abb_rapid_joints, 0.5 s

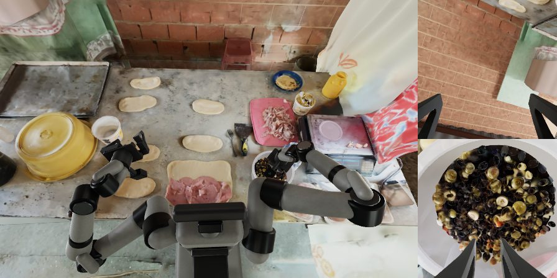R joints -29 119 -37 -139 -15 -25 -53, 281 -325 120, 1 0 -100, 70 71 1, 24. L joints 34 67 127 -140 19 -48 -78, 275 255 445, 94 -1 -34, -11 94 -33, 89. Camera -133 16 1102, 51 -3 -86, -5 -100 1
T_ROB_R: MoveAbsJ [-29.4,119.2,-36.7,-139.3,-15.1,-25.5,-52.6], vmax, fine, tool0;
T_ROB_R: g_MoveTo 24.4;
T_ROB_L: MoveAbsJ [33.9,66.9,126.9,-140.1,18.7,-48.5,-78.1], vmax, fine, tool0;
T_ROB_L: g_MoveTo 88.7;

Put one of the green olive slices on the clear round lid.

T_ROB_R: MoveAbsJ [-28.3,115.8,-36.0,-139.7,-15.1,-22.2,-55.3], vmax, fine, tool0;
T_ROB_R: g_MoveTo 25.8;
